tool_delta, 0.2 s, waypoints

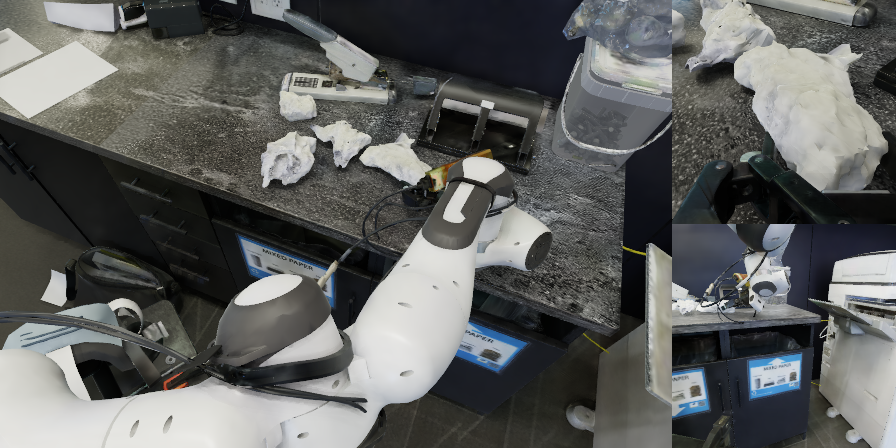R 186 718 638, -41 42 81, 90 0 45, 75. Camera 749, 0 81 58, 100 -1 0

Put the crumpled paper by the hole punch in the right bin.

R499503503498500500459
